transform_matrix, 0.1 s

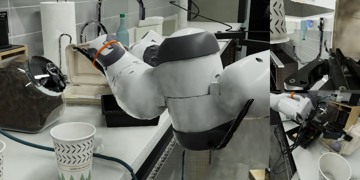R 658 439 139, 96 20 -19, -21 98 -3, 9. Camera -614 445 385, 96 -2 -28, -2 -100 0
matrix: -0.177 -0.212 0.961 0.658 -0.070 0.977 0.202 0.439 -0.982 -0.031 -0.188 0.139; gripper: 0.009

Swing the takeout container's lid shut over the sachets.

matrix: -0.166 -0.212 0.963 0.660 -0.071 0.977 0.203 0.439 -0.984 -0.035 -0.177 0.140; gripper: 0.049
